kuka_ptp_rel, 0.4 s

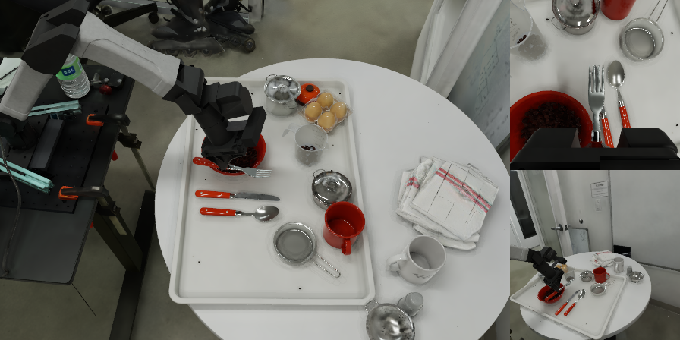R joints 1 128 93 -31 8 8, 474 -12 111, 39 -14 -91, -16 -98 8, 12. Camera 599 -579 1030, -5 52 -85, 100 9 0

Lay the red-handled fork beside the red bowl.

PTP_REL {A1 8.05, A2 2.58, A3 4.43, A4 -3.83, A5 3.86, A6 2.94}
GRIP(0.0)
